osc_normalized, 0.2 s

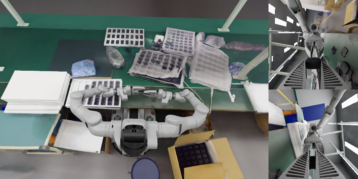R 403 -103 154, 11 99 0, 18 -2 98, 16. L 434 -83 153, 10 -99 -2, -18 0 -98, 43. Camera -181 7 1311, 47 -1 -88, 1 -100 1

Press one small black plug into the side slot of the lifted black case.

[-0.027, -0.011, 0.019, 0.000, -0.008, -0.004, 0.72, -0.004, -0.001, 0.000, 0.000, 0.000, 0.000, 0.35]
